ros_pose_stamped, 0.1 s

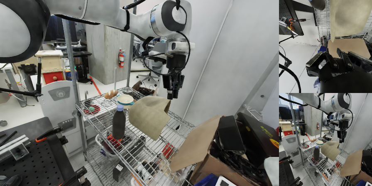R 721 -196 324, -20 -31 -93, 98 0 -21, 41. Camera 310 -390 559, 64 60 -49, 73 -67 13
pose: {position: {x: 0.7214, y: -0.1956, z: 0.3243}, orientation: {x: 0.681, y: 0.708, z: -0.182, w: 0.036}}
gripper: {position: 0.0408}

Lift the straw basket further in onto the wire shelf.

pose: {position: {x: 0.7235, y: -0.1961, z: 0.3242}, orientation: {x: 0.681, y: 0.708, z: -0.182, w: 0.040}}
gripper: {position: 0.0398}
